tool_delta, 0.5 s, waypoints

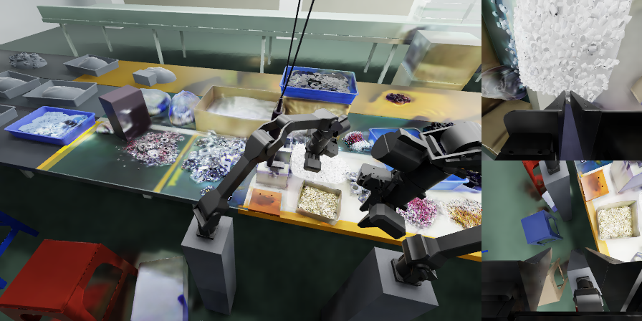R 290 467 304, -37 93 2, 46 17 87, 53. L 280 648 708, -5 94 35, -21 33 -92, 5. Camera 715, 0 68 73, 100 0 0

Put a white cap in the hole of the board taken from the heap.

R500500500500500500499 L437608395493514516495
